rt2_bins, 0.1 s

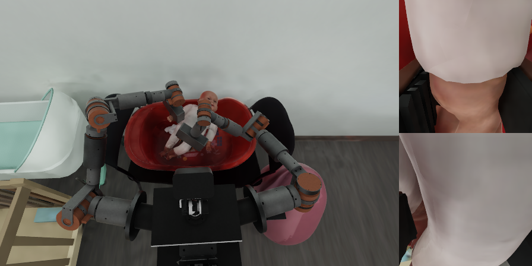R 327 36 307, 10 30 -95, -52 -80 -31, 60. L 490 99 329, 9 8 -99, -84 -53 -12, 26. Camera -140 -8 1303, 47 -3 -88, -6 -100 0

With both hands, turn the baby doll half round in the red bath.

0 126 121 134 127 127 143 185 122 130 135 129 128 143 255
